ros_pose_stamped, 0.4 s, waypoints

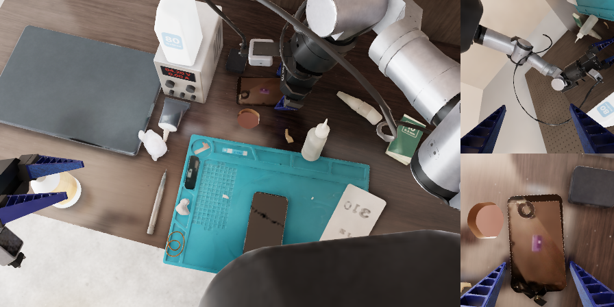R 524 -113 14, 6 34 -94, 98 -20 -1, 79. L 302 230 244, 0 -100 1, 72 -1 -70, 82. Camera 131 32 777, 33 -4 -94, -11 -99 0
right_pose: {position: {x: 0.5243, y: -0.1129, z: 0.0140}, orientation: {x: -0.763, y: -0.622, z: -0.135, w: 0.114}}
right_gripper: {position: 0.0786}
left_pose: {position: {x: 0.3021, y: 0.2296, z: 0.2437}, orientation: {x: 0.276, y: 0.649, z: -0.654, w: 0.275}}
left_gripper: {position: 0.0818}

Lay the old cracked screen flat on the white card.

right_pose: {position: {x: 0.5255, y: -0.1129, z: 0.0127}, orientation: {x: -0.763, y: -0.622, z: -0.136, w: 0.114}}
right_gripper: {position: 0.0790}
left_pose: {position: {x: 0.3021, y: 0.2296, z: 0.2436}, orientation: {x: 0.276, y: 0.649, z: -0.654, w: 0.274}}
left_gripper: {position: 0.0822}
